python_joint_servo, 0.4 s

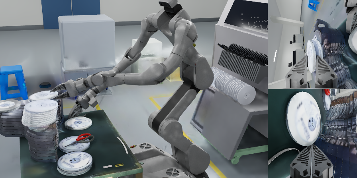R joints -47 -39 -33 -82 -56 -6 11, 628 -230 15, 81 20 -56, 51 23 83, 0. L joints 11 16 55 -72 50 1 -20, 734 -148 230, 70 -60 -39, -30 25 -92, 38. Base. Camera 1116 1725 939, -42 -84 -34, -90 45 0
right.servo_j([-0.828, -0.677, -0.568, -1.440, -0.972, -0.098, 0.185])
right.gripper.move(0.000)
left.servo_j([0.193, 0.280, 0.968, -1.263, 0.873, 0.023, -0.343])
left.gripper.move(0.038)
base.move(0.000, 0.000, 0.000)

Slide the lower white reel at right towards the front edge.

right.servo_j([-0.840, -0.656, -0.581, -1.472, -0.994, -0.139, 0.199])
left.servo_j([0.187, 0.307, 0.960, -1.341, 0.859, 0.049, -0.447])
left.gripper.move(0.040)
